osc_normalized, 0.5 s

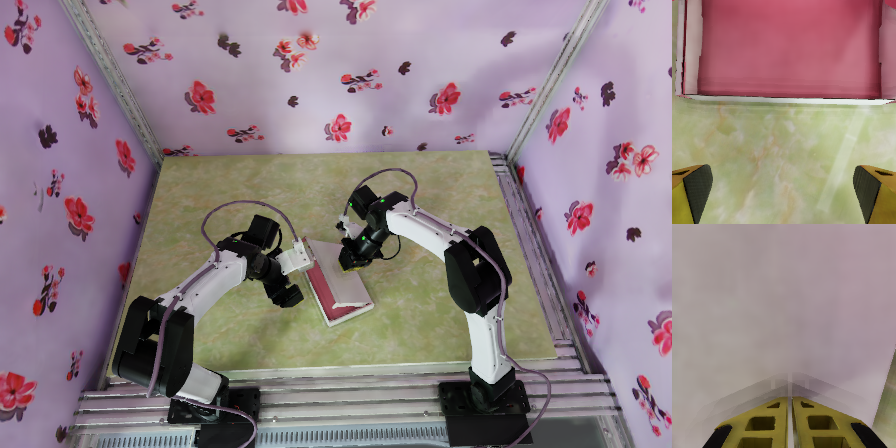R 306 -1 83, -21 49 -85, 33 -78 -53, 0. L 266 133 94, 13 -44 -89, -92 -39 7, 79. Camera -150 43 986, 55 -2 -84, -3 -100 1

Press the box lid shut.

[-0.007, 0.034, -0.080, 0.003, -0.002, 0.000, 1.00, -0.042, -0.011, -0.046, 0.037, 0.013, -0.001, -0.73]
